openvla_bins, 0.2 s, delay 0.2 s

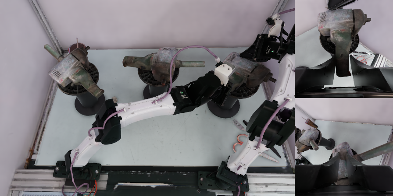R 392 -178 862, -47 -38 80, 88 -11 46, 24. L 299 -33 852, 77 -34 54, 63 57 -53, 47. Camera 967, -4 -52 -85

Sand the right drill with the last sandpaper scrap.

132 132 125 128 130 129 0 128 128 128 128 128 128 2
